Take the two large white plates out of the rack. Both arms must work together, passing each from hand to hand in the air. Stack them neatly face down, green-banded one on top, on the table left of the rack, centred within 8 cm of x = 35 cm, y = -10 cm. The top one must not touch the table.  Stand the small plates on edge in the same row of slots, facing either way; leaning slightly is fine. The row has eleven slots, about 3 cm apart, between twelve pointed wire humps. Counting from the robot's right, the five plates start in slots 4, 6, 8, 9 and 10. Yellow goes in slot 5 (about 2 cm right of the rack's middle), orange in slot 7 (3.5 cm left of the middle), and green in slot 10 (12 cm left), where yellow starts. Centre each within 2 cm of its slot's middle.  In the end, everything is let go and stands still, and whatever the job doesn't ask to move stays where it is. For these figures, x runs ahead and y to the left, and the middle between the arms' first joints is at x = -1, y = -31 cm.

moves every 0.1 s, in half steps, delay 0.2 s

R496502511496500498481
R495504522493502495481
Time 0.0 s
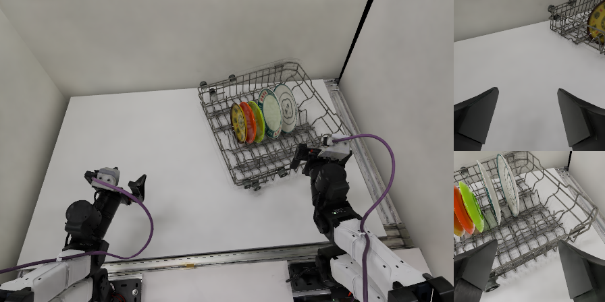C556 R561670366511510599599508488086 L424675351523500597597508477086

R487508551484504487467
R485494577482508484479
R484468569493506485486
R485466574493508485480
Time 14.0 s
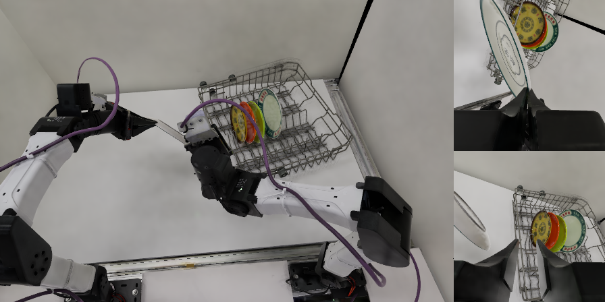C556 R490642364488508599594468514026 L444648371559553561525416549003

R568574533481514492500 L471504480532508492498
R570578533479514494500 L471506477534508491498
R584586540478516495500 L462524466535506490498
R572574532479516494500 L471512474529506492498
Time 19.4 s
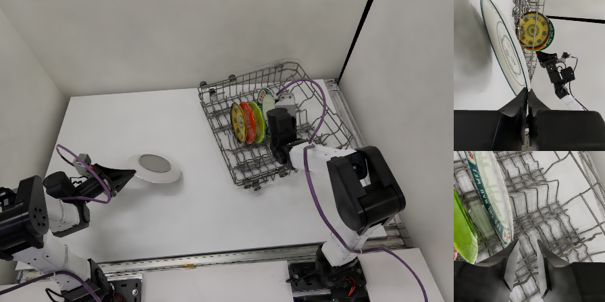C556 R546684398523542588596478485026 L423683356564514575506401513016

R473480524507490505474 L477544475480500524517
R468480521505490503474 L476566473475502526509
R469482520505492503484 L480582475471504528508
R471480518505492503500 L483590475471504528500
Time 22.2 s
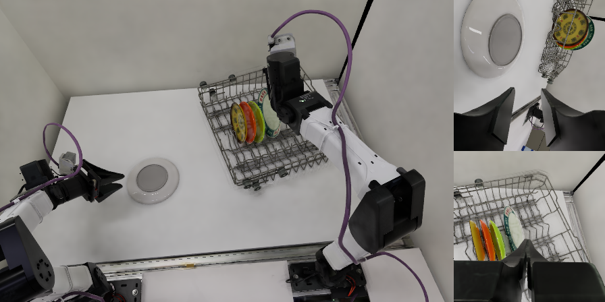C556 R533635398510532594597477498000 L417679348558550565534413536039

R440474464513490494500 L532440510486500501500
R437470463515490496500 L533436512486500501500
R422470455517486496500 L539420520487502503500
R435472460515488496500 L531436516491502502500
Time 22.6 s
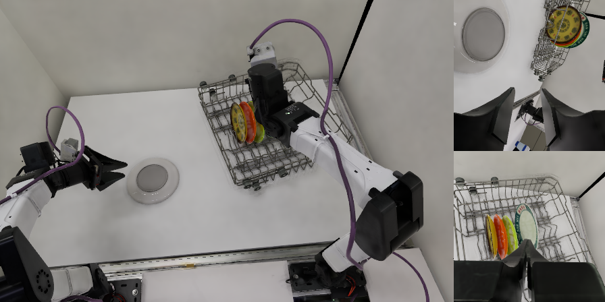C556 R523635393506529596596472502000 L422669352558553562535415540039

R440476461515488496500 L530438515488500502500
R439478462516490497500 L533442512484500503500
R425486455517486496500 L539428520484502503500
R439484462513488497500 L531442513488502502500
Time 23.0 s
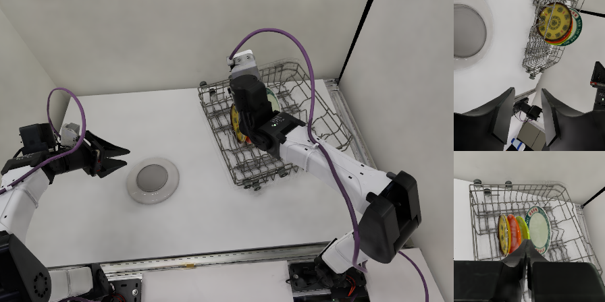C556 R512634388501524597595469507000 L426658355558555560537417541039

R438490465513488497500 L530446512487502503500
R437494466513490497500 L532448510484500503500
R420508459513488494500 L538432518485502504500
R431512466511488494500 L531444513488502504500
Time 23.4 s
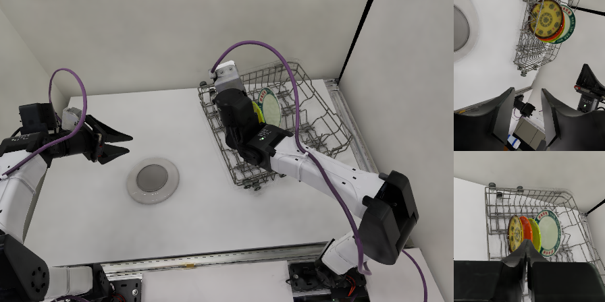C556 R503634382495518598594467511000 L430648359559557557538418543039

R431518471509488492500 L529446510487502503500
R432520470509488492500 L530446509483502504500
R416520463512486493500 L538434515484502505500
R428518465509486492500 L532448508488502504500
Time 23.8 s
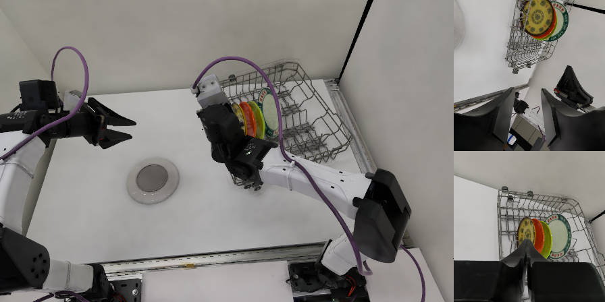C556 R494636378490514599592464514000 L434639363559559555540419544039

R434518469509488492500 L528458500487502503500
R443514474509490495500 L523468497485500504500
R442512472509490495500 L525464503485500504500
R443516471506490495500 L525466503488502504500
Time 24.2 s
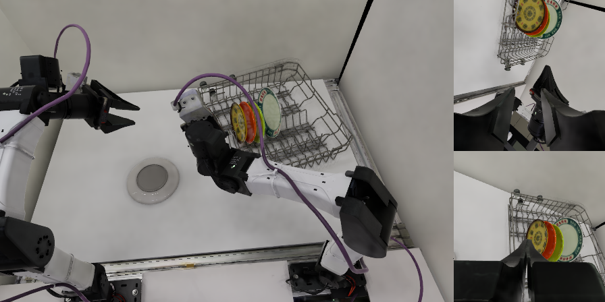C556 R483639373485509598590461517000 L438628367559561552541421546039

R453516476505490493500 L522474495490502503500
R466510484505492496500 L514486491490500503500
R470508485505492496500 L512492490490500503500
R470508485502492496500 L514492491493500503500
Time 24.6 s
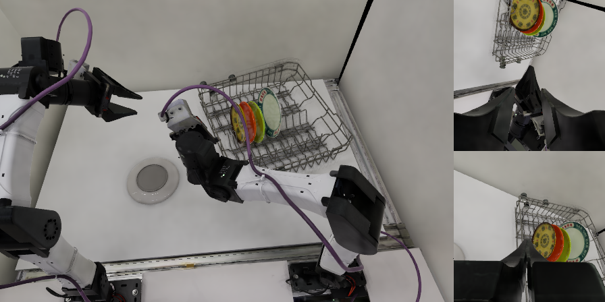C556 R477640370482506598589459519000 L441623369559563551542423547039

R469512484502492496500 L513488494495502504500
R468514482501492494500 L515490496
R465512482503492495500 L513488497
R465512482503492495500 L513490497
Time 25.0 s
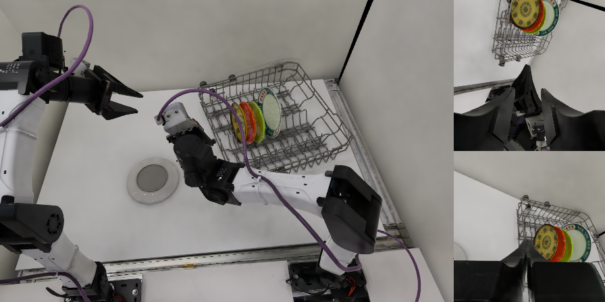C556 R475641369481505598589459519000 L442622369559564549542424549039

R470510485502492496500 L513492494
R477506488501494494500 L509496492
R482504491500494497500 L508498491
R482504491500494497500 L508498494
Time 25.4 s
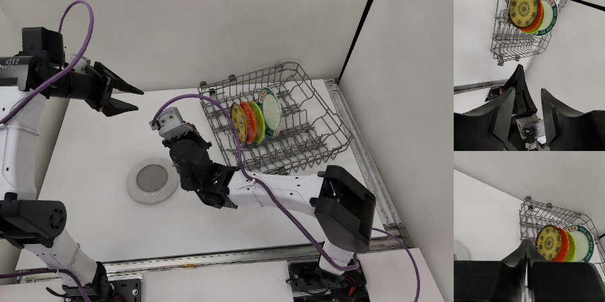C556 R473642368480504598588457520000 L443620369559564549543424549039

R482504491500494497500 L508498494
R482504491500494497500 L508496494
R485504491499494496500 L506498495
R488502494 L505498496
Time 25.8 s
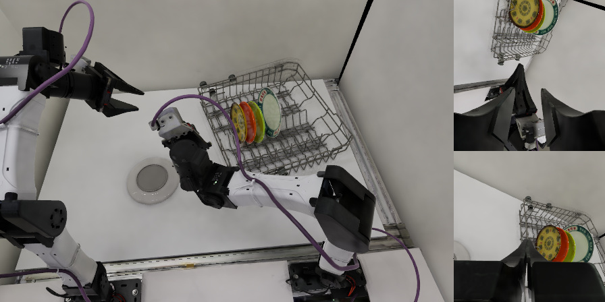C556 R472642367480504598588457520000 L443620369559565548543424549039

R493498498
R494498499
R494498499
R497498500
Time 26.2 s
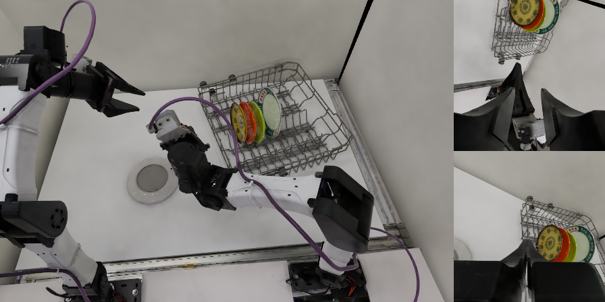C556 R472643367479504598587456521000 L443620368558566548544425549039

R497498500
R497496500
R497496500
R497494500
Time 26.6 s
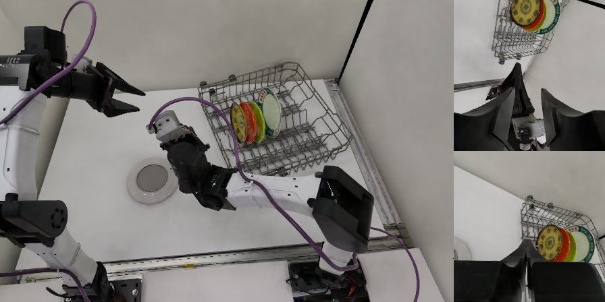C556 R472643367478505598587455521000 L443620368558566548544425550039

R497494500
R498494501
hold
hold
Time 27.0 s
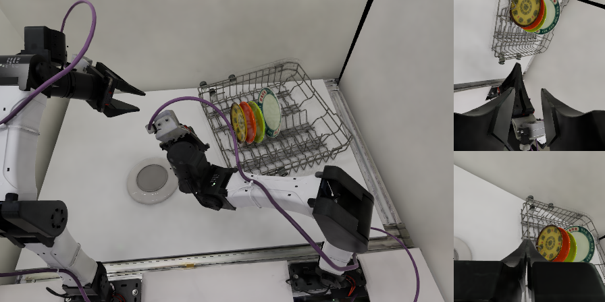C556 R471642367478505597587455522000 L443620368558566548544425550039

hold
R514504504498502504514
R526508507497504505508
R553520514492510506509
R579530521489514509500
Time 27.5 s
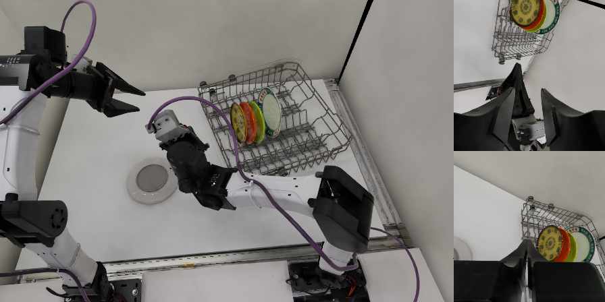C556 R471642367478505597587456522010 L443620368558566548544425550039

R586532521488516507500
R597528522488518510506
R596526520487518513506
R603536519486518514500
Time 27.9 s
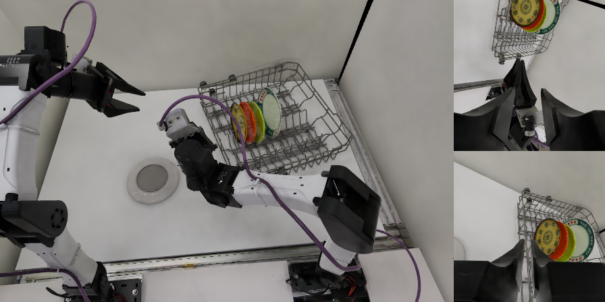C556 R479646370483509598589458519011 L443620368558566548544425550039

R584532515488514510500
R583534513488514510505
R585536513486514511505
R601544516484518513500
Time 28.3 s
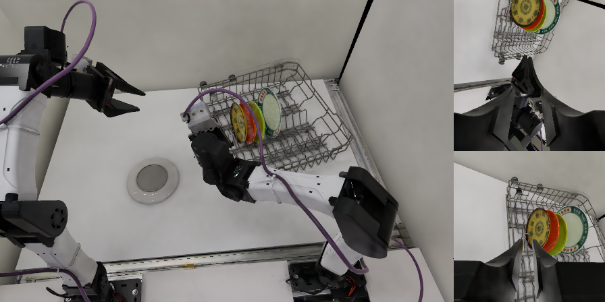C556 R490649373490513599592463515016 L443620368558566548544425550039

R585534513488516510500
R583534510488516510506
R582538509488514510506
R597546512485516510500
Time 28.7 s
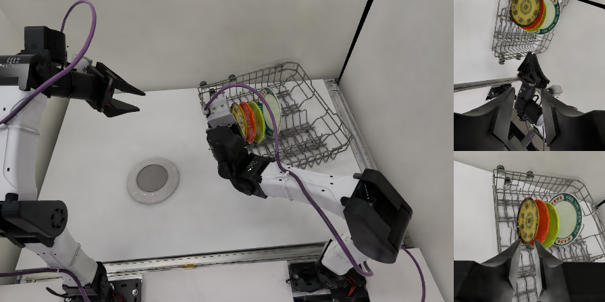C556 R501653377496519598594468510021 L443620368558566548544425550039

R583536510488514510500
R580536510488514510500
R577542510489514512500
R591552514486516511500
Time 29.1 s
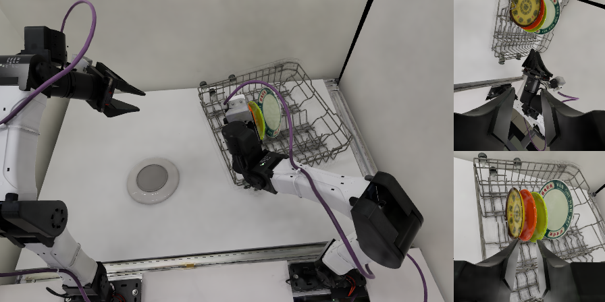C556 R512657380502524597596472505025 L443620368558566548544425550039

R577542510489514509500
R570542513488514510500
R564544515489512512500
R573554521489514512500
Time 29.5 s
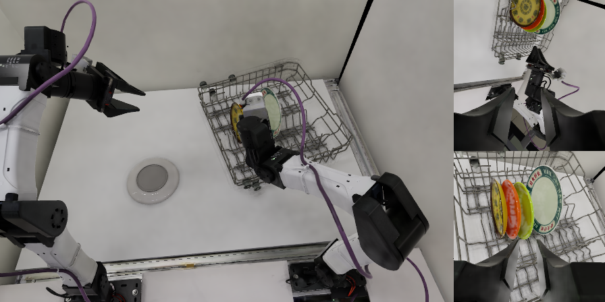C556 R522663383507530595597475500025 L443620368558566548544425550039

R567550516489514509500
R554554513489510506500
R538552513489508506500
R540554514489508506500
